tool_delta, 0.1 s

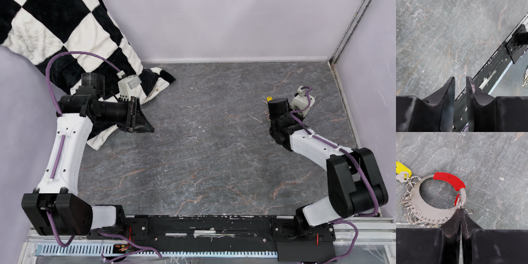R 319 863 529, 55 49 68, 78 1 -63, 1. L -168 707 417, 77 58 28, 63 -58 -52, 13. Camera 963, -3 87 49, 100 3 0

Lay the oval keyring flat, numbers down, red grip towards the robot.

R490500502500498497499 L500500500500500500499
